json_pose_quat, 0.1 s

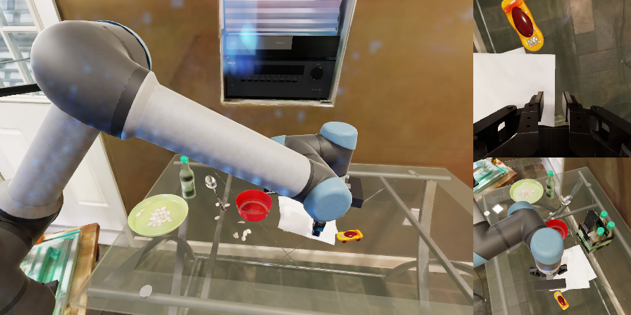R 728 -66 54, 0 0 -100, -69 -72 0, 25. Camera 342 -405 549, 33 80 -50, 92 -39 -1
{"arm": {"position": [0.728, -0.066, 0.054], "rotation": [0.002, 0.929, -0.371, -0.001], "gripper": 0.025}}

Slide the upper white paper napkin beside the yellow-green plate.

{"arm": {"position": [0.730, -0.070, 0.036], "rotation": [0.002, 0.928, -0.373, 0.000]}}
